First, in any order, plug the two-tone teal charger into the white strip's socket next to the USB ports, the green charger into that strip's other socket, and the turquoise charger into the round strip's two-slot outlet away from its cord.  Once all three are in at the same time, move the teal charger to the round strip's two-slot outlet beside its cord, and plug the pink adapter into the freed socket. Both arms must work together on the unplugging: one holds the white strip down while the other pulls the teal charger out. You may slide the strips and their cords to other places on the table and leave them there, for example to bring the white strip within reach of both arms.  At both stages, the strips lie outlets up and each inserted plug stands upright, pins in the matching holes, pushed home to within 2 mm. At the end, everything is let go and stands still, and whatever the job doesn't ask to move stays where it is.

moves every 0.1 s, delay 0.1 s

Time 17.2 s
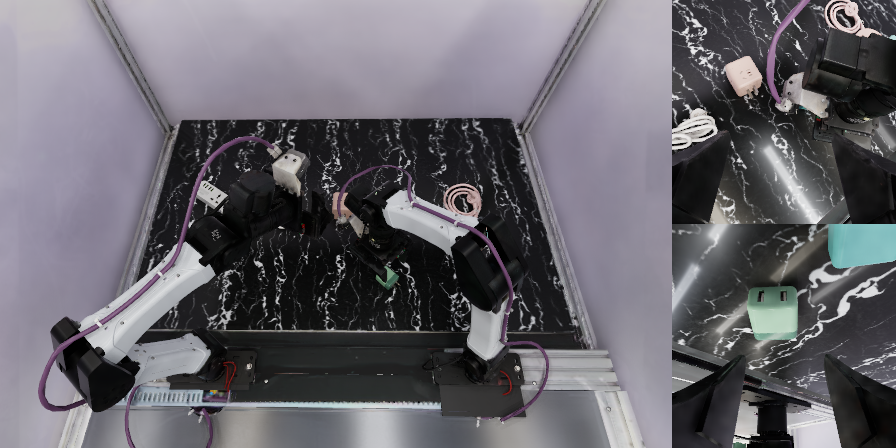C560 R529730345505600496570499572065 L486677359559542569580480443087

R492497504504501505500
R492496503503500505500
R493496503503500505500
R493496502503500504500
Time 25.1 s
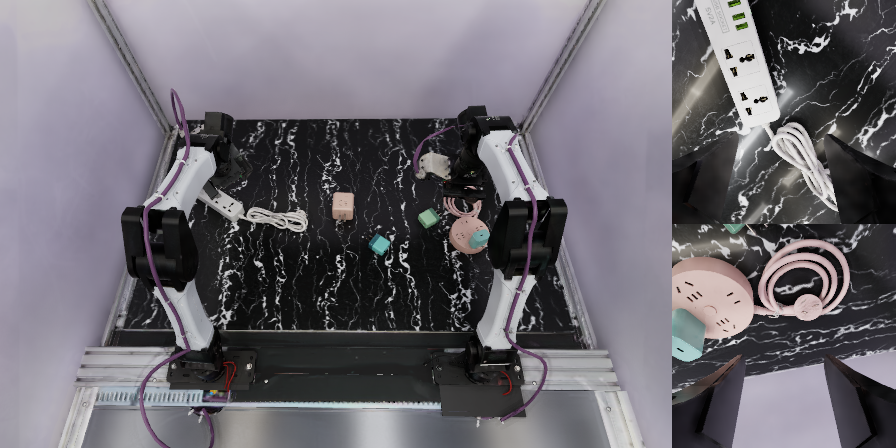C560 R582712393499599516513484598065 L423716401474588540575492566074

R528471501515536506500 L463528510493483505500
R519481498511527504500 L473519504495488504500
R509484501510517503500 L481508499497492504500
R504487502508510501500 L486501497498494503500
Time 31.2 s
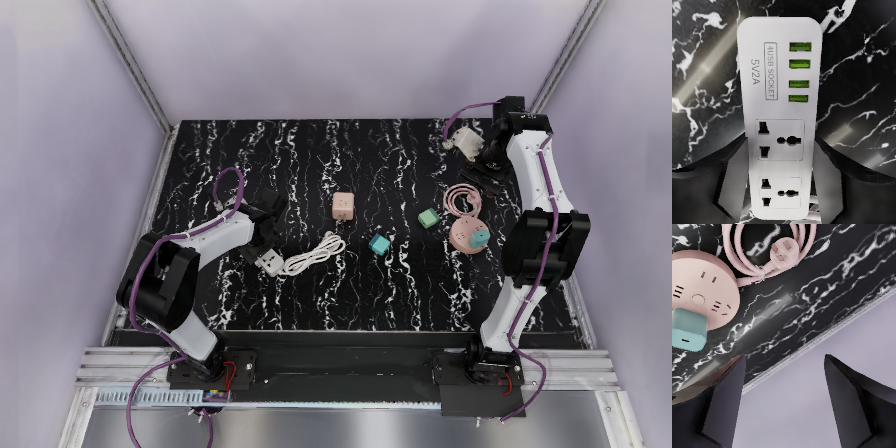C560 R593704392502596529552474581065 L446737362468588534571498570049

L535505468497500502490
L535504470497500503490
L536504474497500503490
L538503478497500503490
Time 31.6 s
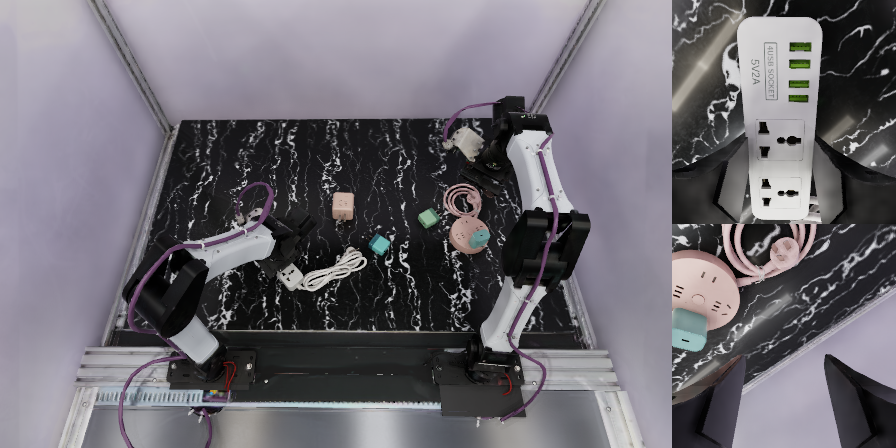C560 R593704392502596529552474581065 L460738352471588536575498566049

L541504482497499503490
L540504484497499504490
L540505484497499504490
L530505487497499505490
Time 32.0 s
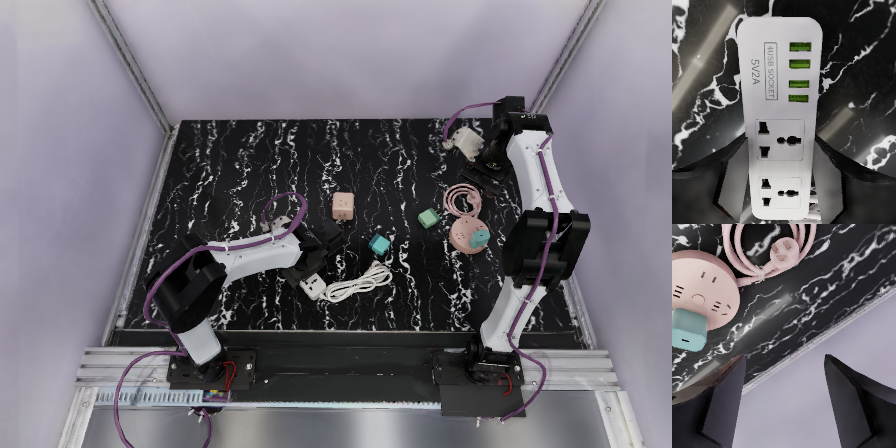C560 R593704392502596529552474581065 L475737347473589538577496563049

L521506490497499505490
L507506494497498505490
L499506496497498505490
L495506497497498505490
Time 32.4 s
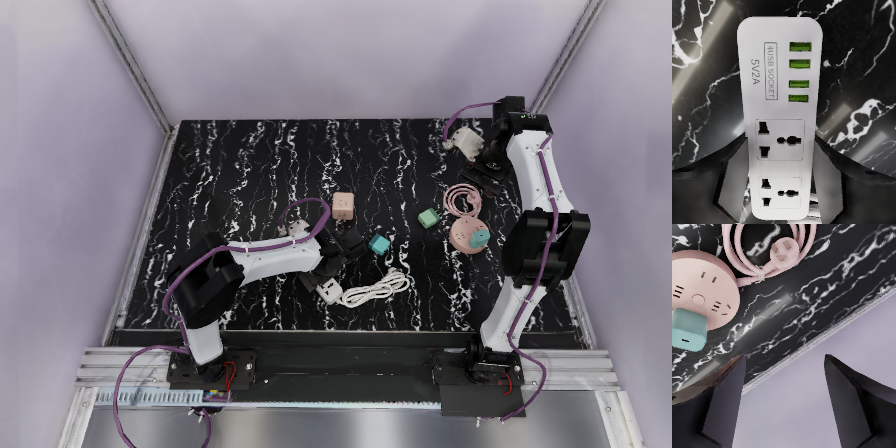C560 R593704392502596529552474581065 L483737345474589538577496563049

L495506497497499505490
L496506497497500505490
L496506498497500505490
L496506498497500505490
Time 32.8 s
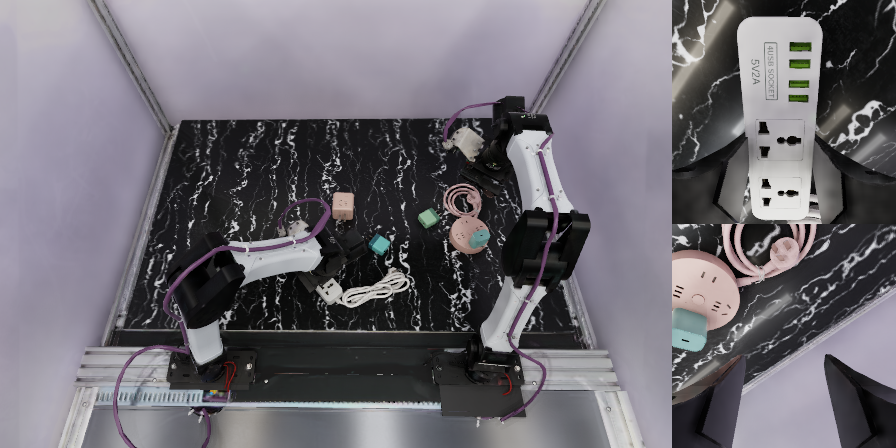C560 R593704392502596529552474581065 L483737345473589537577496564049

L496505498497500504490
L496503498498500503490
L497501498
L497500499
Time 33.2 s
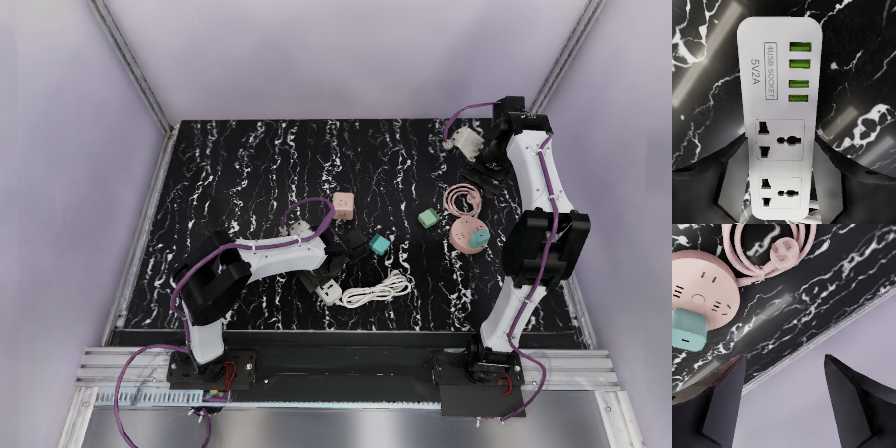C560 R593704392502596529552474581065 L483738344470589536577500564049

L498500499
hold
hold
hold
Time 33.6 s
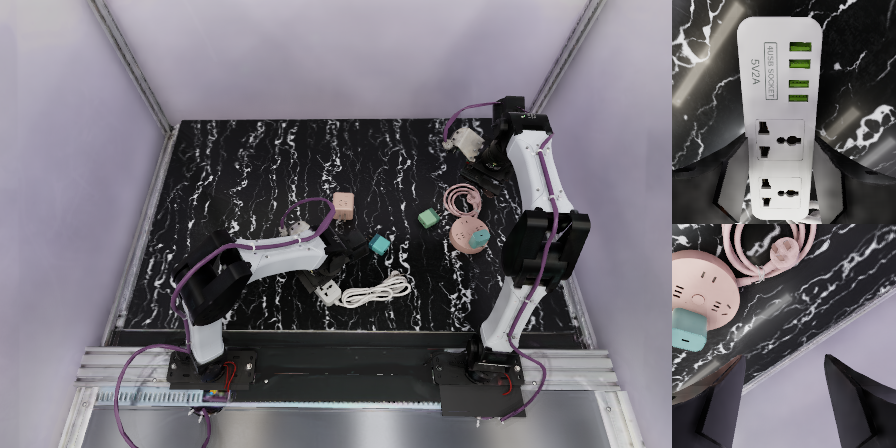C560 R593704392502596529552474581065 L482738344470589535577501564049

hold
L500500500500500500522
L500500500500500500522
L500500500500500500520
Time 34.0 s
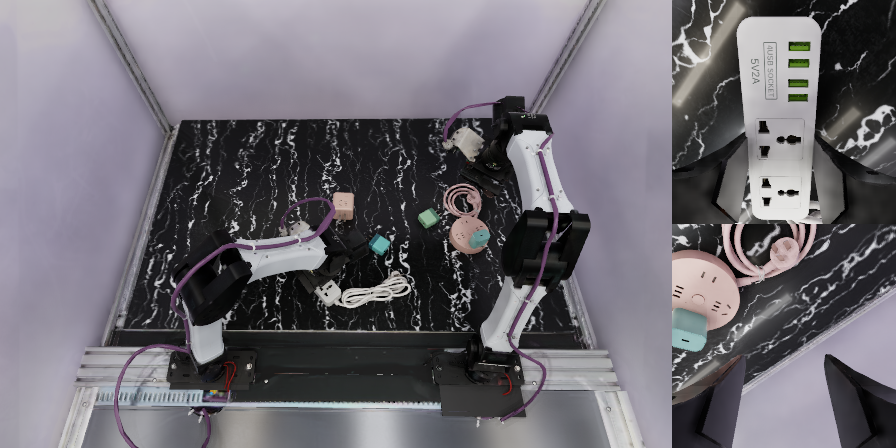C560 R593704392502596529552474581065 L482738344469588535577501564059

hold
L502500502
L502501502
L502500502
L502501502
L502500501
L502490501
L502481501
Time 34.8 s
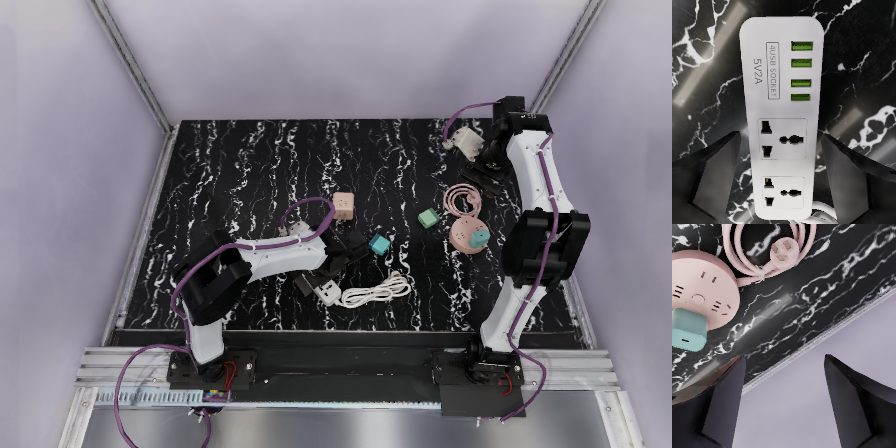C560 R593704392502596529552474581065 L482738344469588535577502564069

L502467501500501499500
L500456499
L520445508502509491500
L540437517505518483500
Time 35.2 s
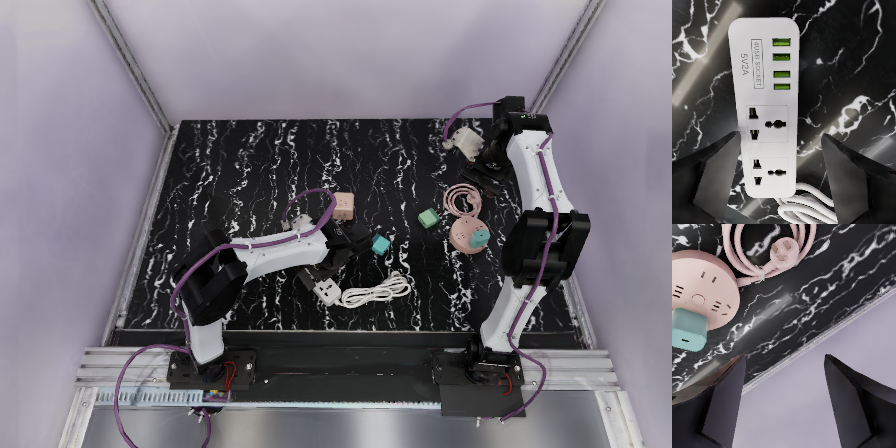C560 R593704392502596529552474581065 L485731346471589536577499564069

L564438527508531476500
L581443532510541473500
L590454537514548475500
L594461541519551476500
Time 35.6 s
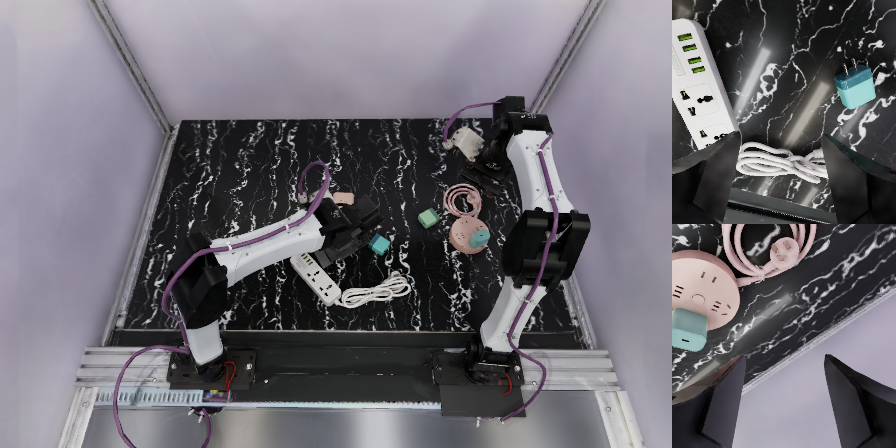C560 R593704392502596529552474581065 L502714354499588548588478542069

L593470546526552479500
L592475549531552481500
L589474550539550483500
L588468551545549482500
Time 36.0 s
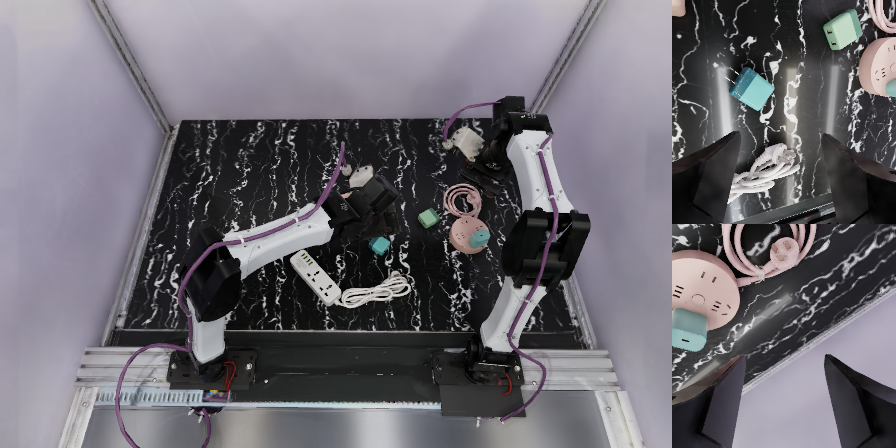C560 R593704392502596529552474581065 L526709365536575556592460494069

L582466549551545483500
L577465547555542483500
L564478542556538487500
L554490535555535490500
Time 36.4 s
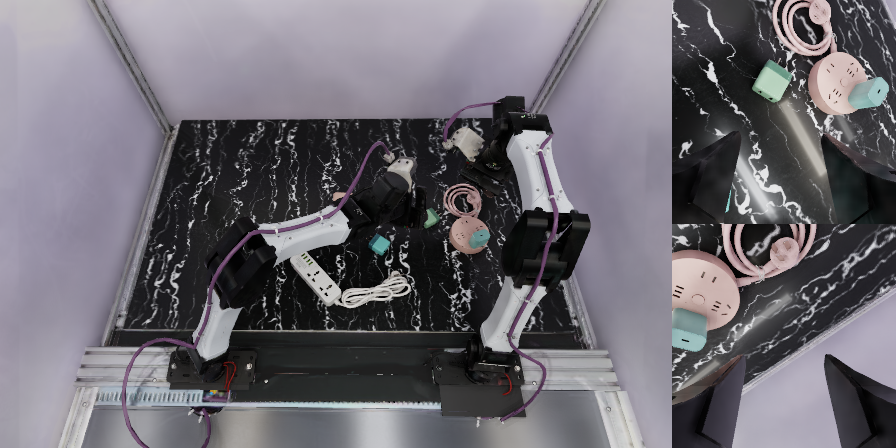C560 R593704392502596529552474581065 L547711378565549559576465446069

L540507525547530494500
L529521517539525498500
L519519509528519499500
L514515505520514499500
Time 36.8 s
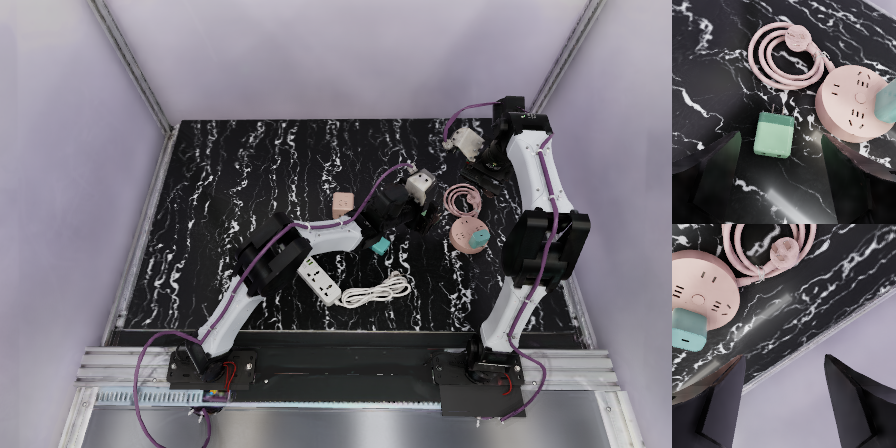C560 R593704392502596529552474581065 L557721385578530555560487421069

L510498503514510497500
L508485503510508495500
L507479502508507494500
L506477502507506493500
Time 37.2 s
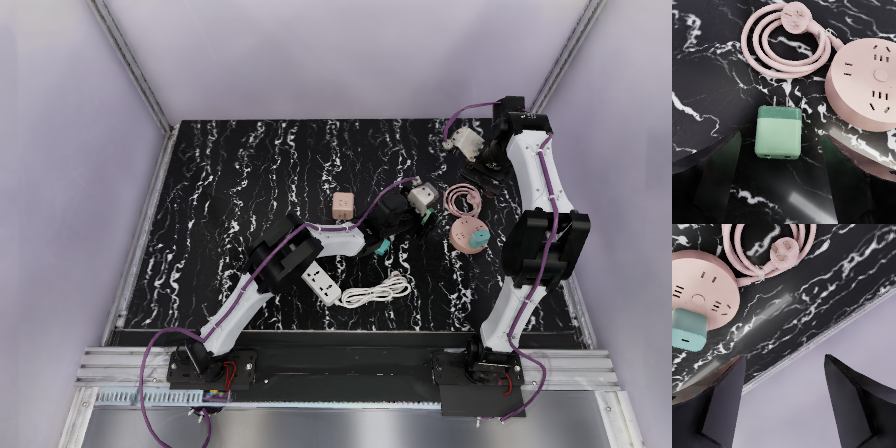C560 R593704392502596529552474581065 L559731386581529552554499416069

L506478502506506493500
L506478502506506493500
L505481502505505494500
L504485501504503495500
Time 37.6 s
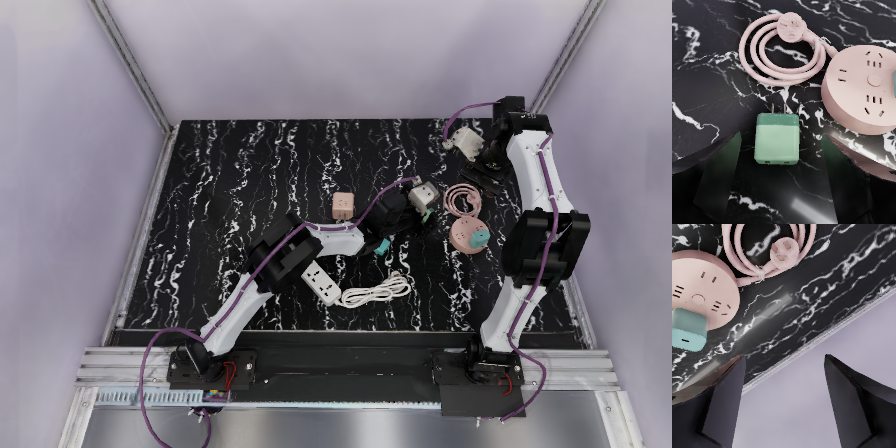C560 R593704392502596529552474581065 L559728386583525550552500414069

L503489500502502497500
L502493499
L500496499
L500497500
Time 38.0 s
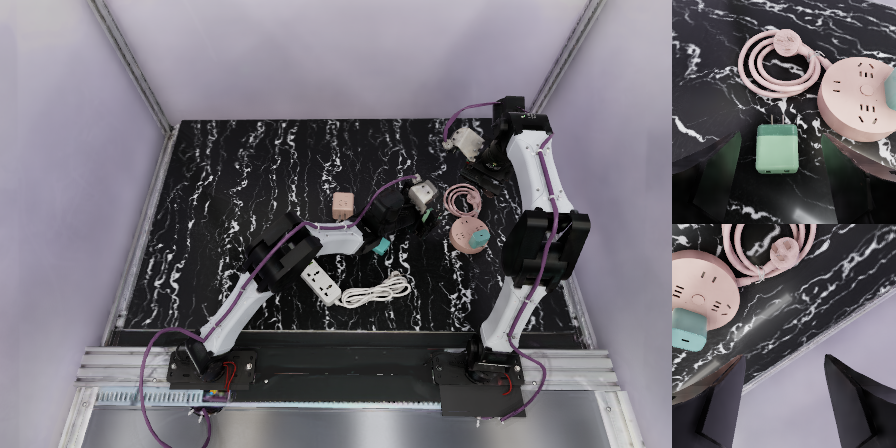C560 R593704392502596529552474581065 L560726386585521548549500413069

L500497500
L499498500
L499498500
L499497501
L500498500
L499498500
L500498500
L499498501
L499498501
L498507502500498500500
L496516503
L496524503
L497532502
L496538501
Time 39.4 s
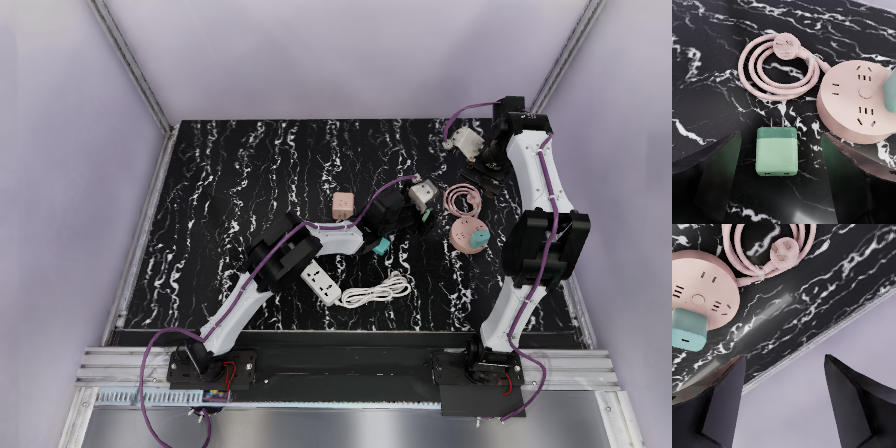C560 R593704392502596529552474581065 L561725386585519548549501413069

L495545501498498502500
L494544500497498503500
L493538500497498503500
L494532500498498503500
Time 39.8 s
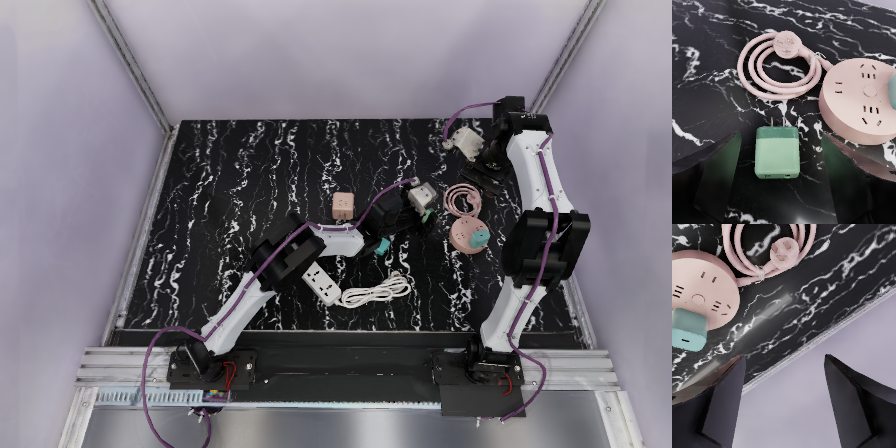C560 R593704392502596529552474581065 L561728387586518549549501413069

L494529500498498503500
L494530500497498503500
L494531499497498503500
L494529499497499503500
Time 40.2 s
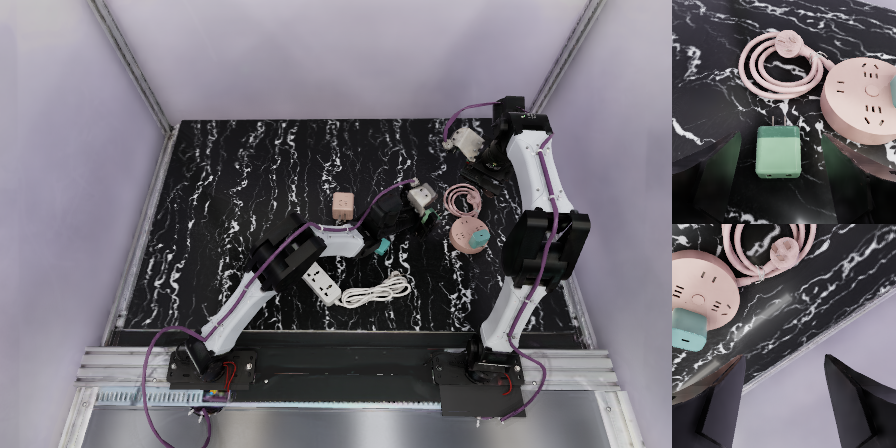C560 R593704392502596529552474581065 L561729387585517549550501413069

L496522499498499503500
L498509500
L500497501
L501493501
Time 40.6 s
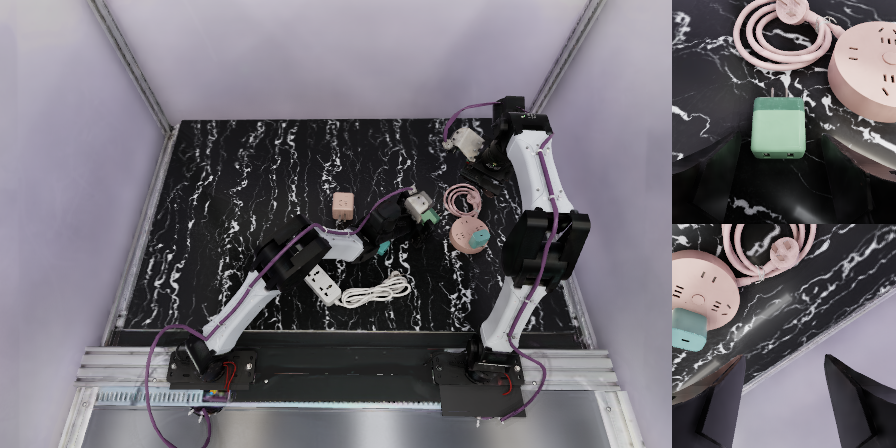C560 R593704392502596529552474581065 L559737386584522550551501414069

L501493501
L501494500
L501495500
L501495500
L501495500
L501495500
L501495500
L501495500
L501495501500500499460
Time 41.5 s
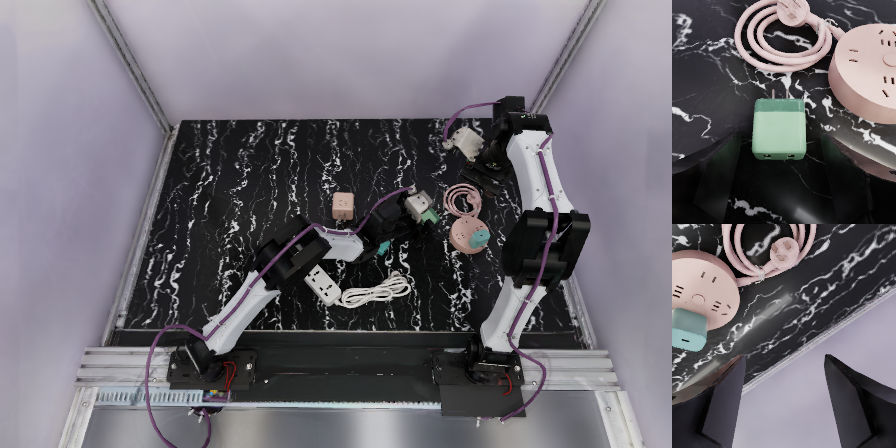C560 R593704392502596529552474581065 L559737386584522550551501414069

L501495500500500499460
L501495501500500499467
L501495500500500499486
L500485500500500500486
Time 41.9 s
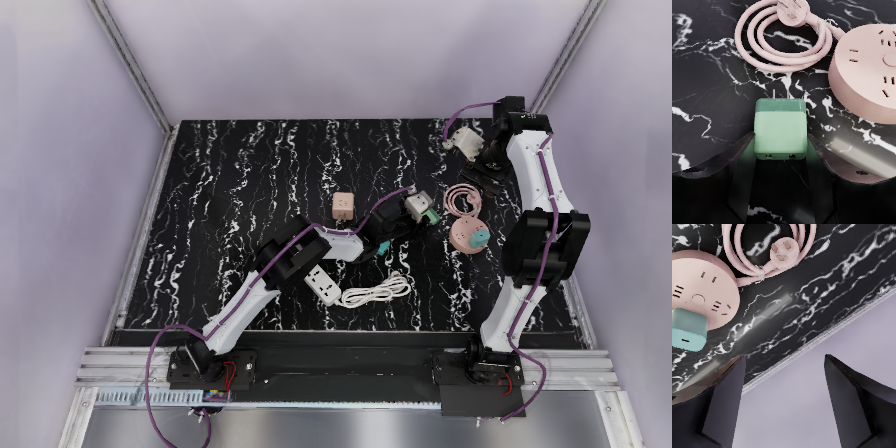C560 R593704392502596529552474581065 L559737386584522550551501414041

L500474500500500500486
L489455491495500505490
L479438482491499510490
L461436467485499517490
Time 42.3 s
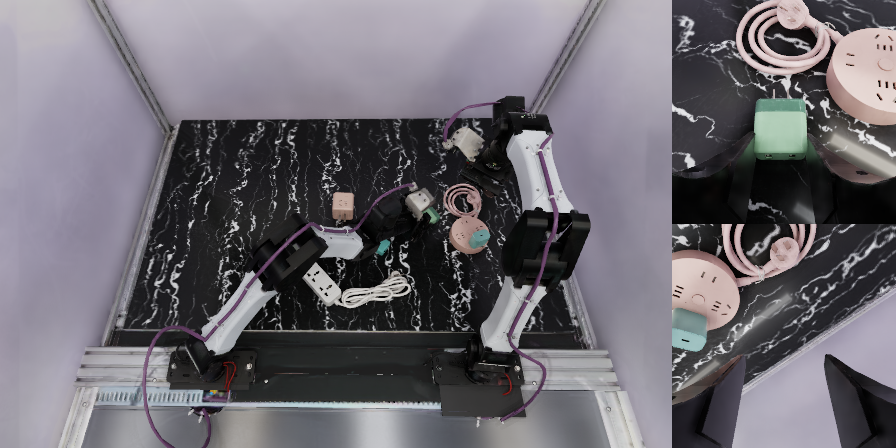C560 R593704392502596529552474581065 L558732385583525549551500414041

L447444456480498522490
L433475443475498529490
L423506435470497536490
L416530429466497541490
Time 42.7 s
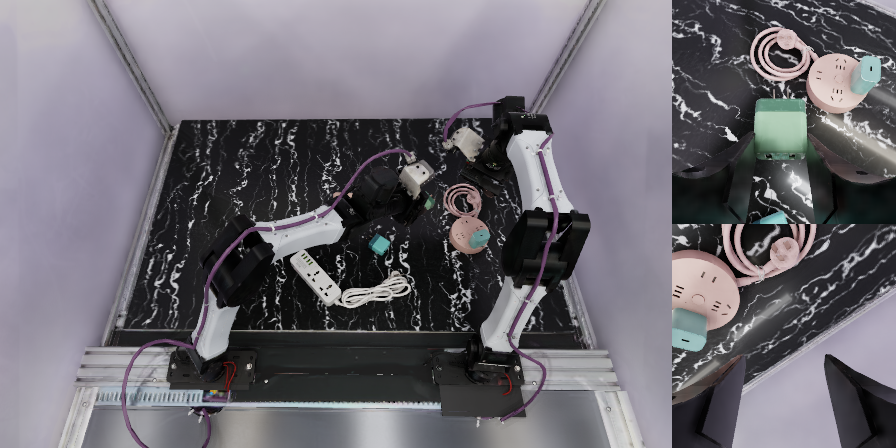C560 R593704392502596529552474581065 L545702376579539548553498415041

L412538425465497544490
L409533423465497545490
L409520423467497544490
L410507423467497544490
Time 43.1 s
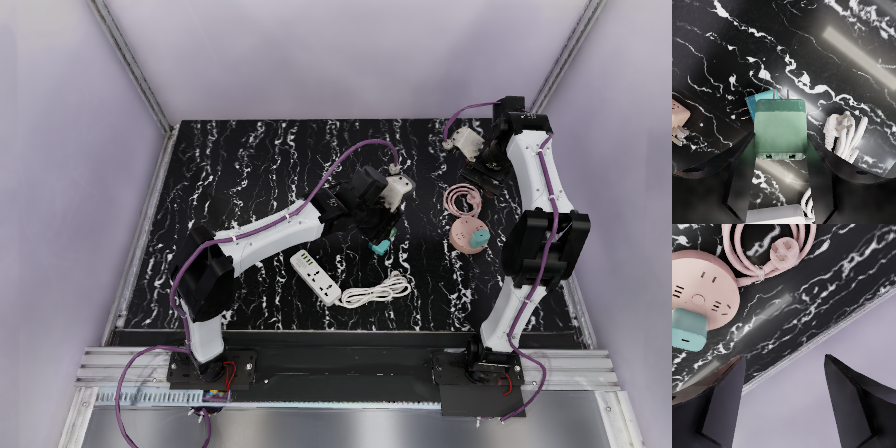C560 R593704392502596529552474581065 L522708360556576534557494418041

L409502423467497546490
L418506430467497548490
L425512438467498549490
L447531455471498544490
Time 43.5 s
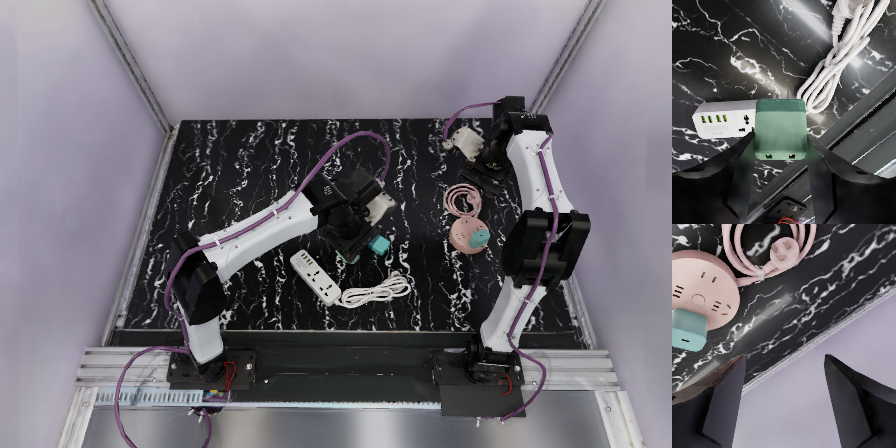C560 R593704392502596529552474581065 L502705344525596513562495422041

L463548468474499539490
L472545475480499530490
L479534479486500522490
L484516482491500514490
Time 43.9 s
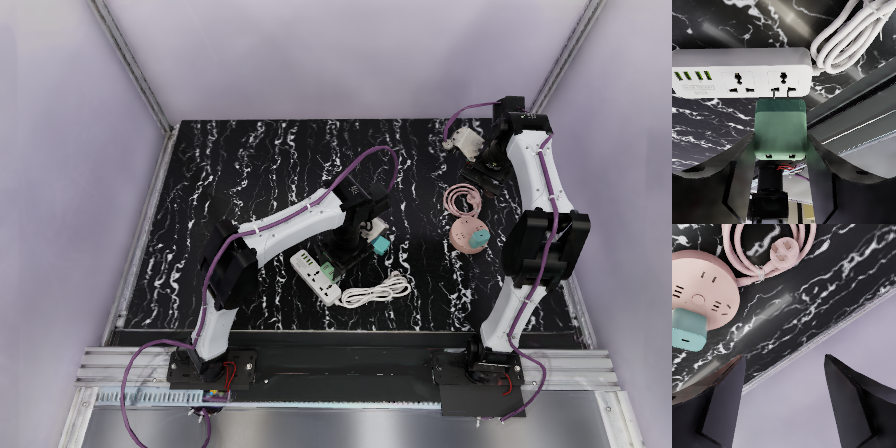C560 R593704392502596529552474581065 L494717338496600494564498424041

L485509482493501512490
L486507483493501511490
L486507484493501511490
L486507484493501511490
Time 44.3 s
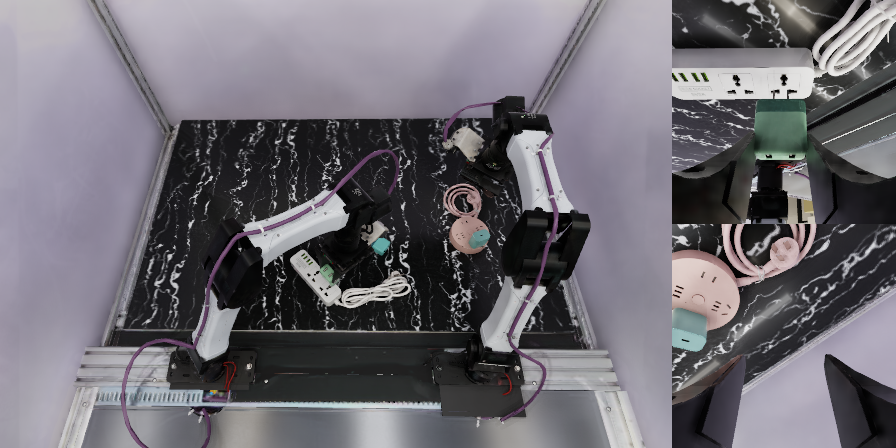C560 R593704392502596529552474581065 L493718337494600493565499424041

L486507484493501511490
L487507485493501510490
L489506488494500508490
L492503493496500505490
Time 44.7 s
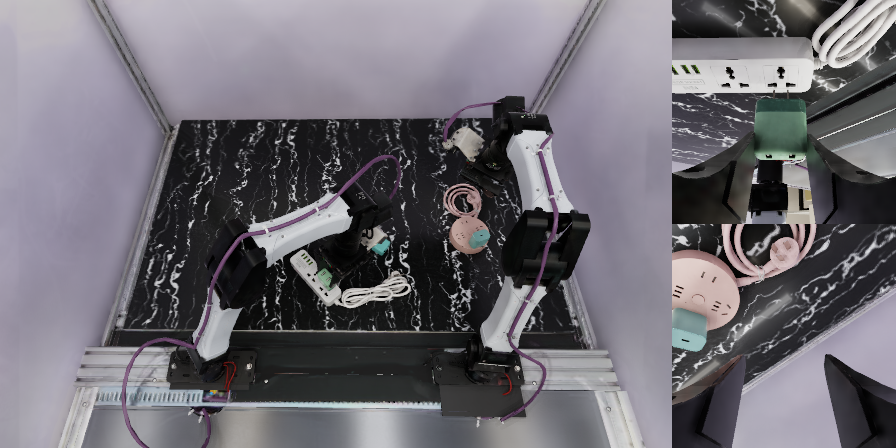C560 R593704392502596529552474581065 L491720335488599489564500423041

L495499497
L498498500
hold
hold
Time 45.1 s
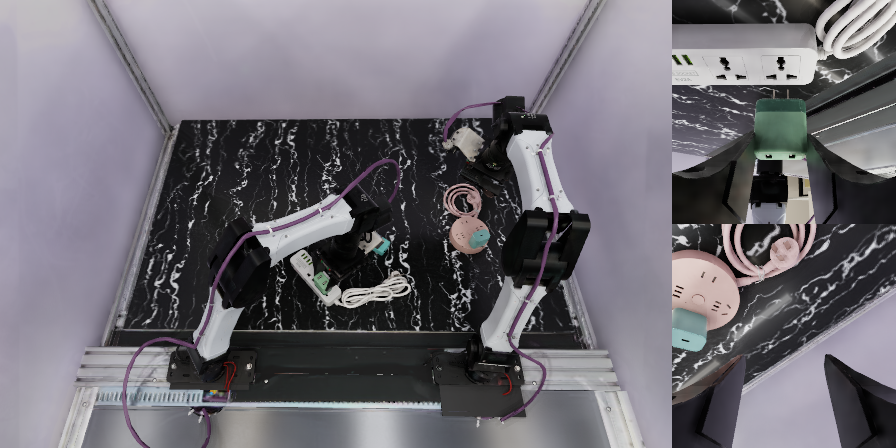C560 R593704392502596529552474581065 L490720333484598487564500423041

L502499501
L502499501
hold
L502499501
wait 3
L501502501
L501506501501499499490
L501507501
L501509500
L501507500
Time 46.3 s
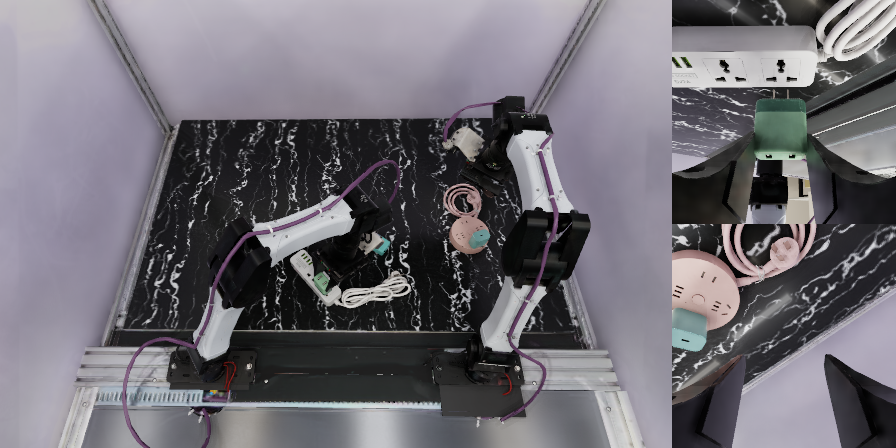C560 R593704392502596529552474581065 L490721333484598487564500423041

L501506500
L500505500
L500504500
L500503500
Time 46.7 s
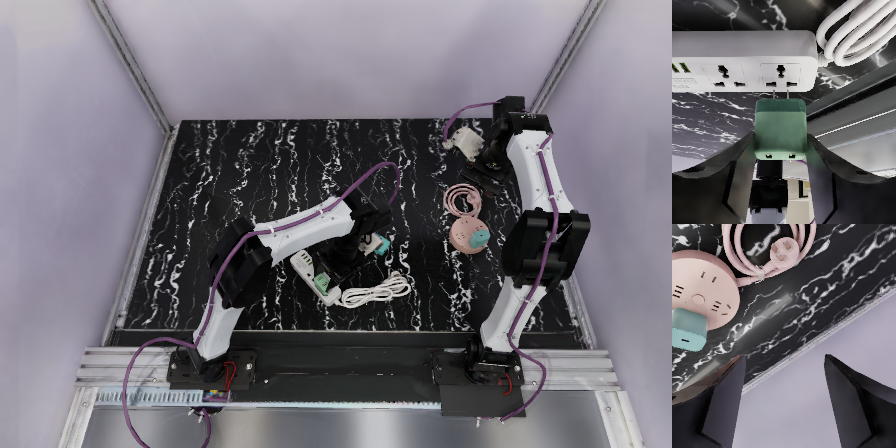C560 R593704392502596529552474581065 L490722333484598487564500423041

L501502500
hold
hold
hold
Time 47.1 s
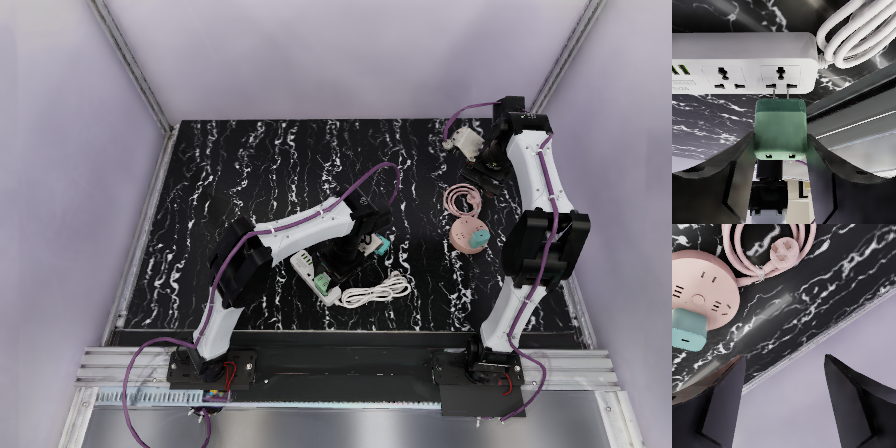C560 R593704392502596529552474581065 L490723333484598487564500423041

hold
hold
hold
hold
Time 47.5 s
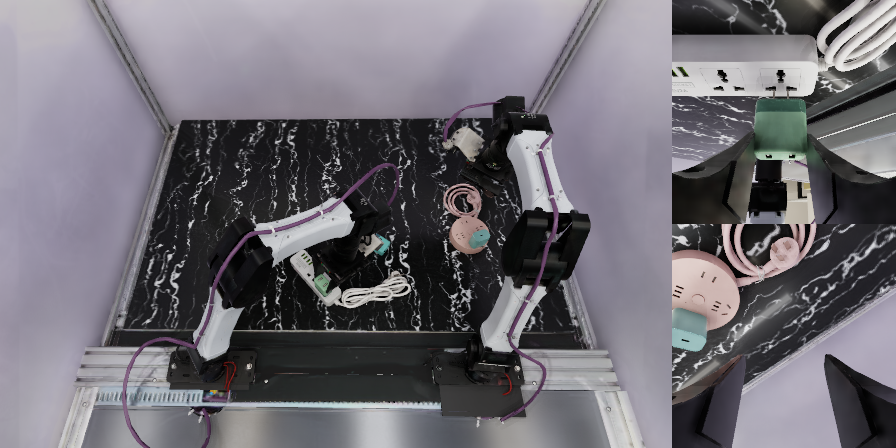C560 R593704392502596529552474581065 L490724333484598487564500424041

hold
L499500500499500500490
L498502499
L498504499499500501490
L499505499498500502490
L500505500
L500507500
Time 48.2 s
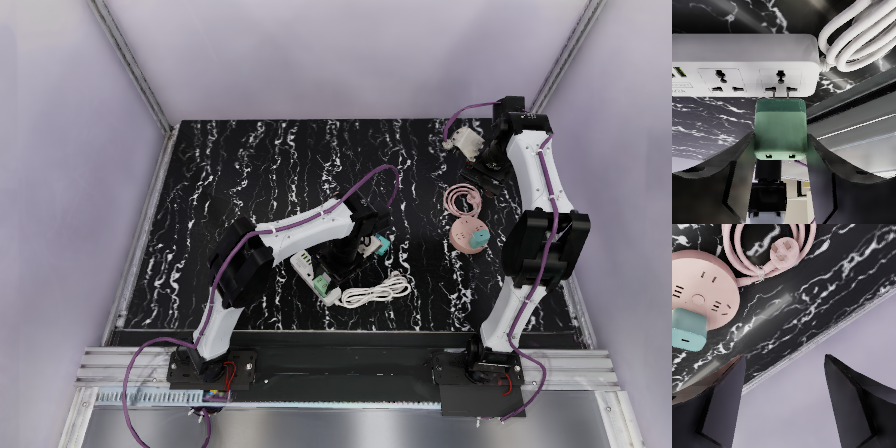C560 R593704392502596529552474581065 L489724333484598486565500424041

L502513501500500499490
L504519502501500498490
L506521504502500498490
L509519507502500497490
L510523508502500497490
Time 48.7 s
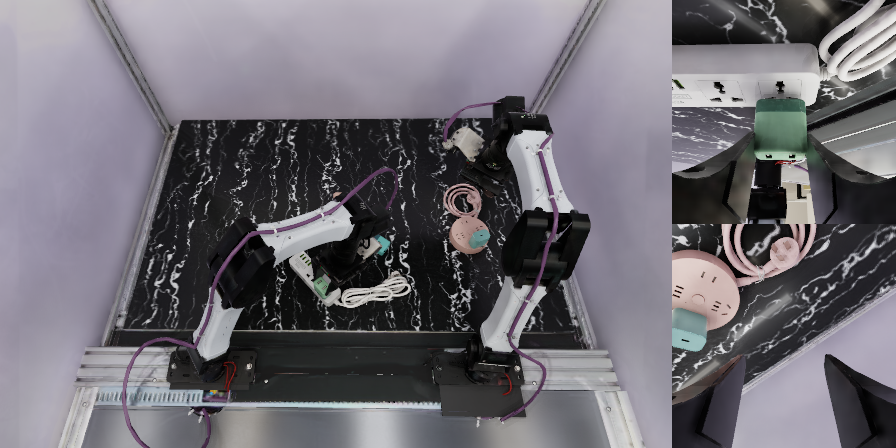C560 R593704392502596529552474581065 L489727333484598487565500424041

L512528510503500497490
L513528511503500497490
L512525510503500497490
L513525510502500497490
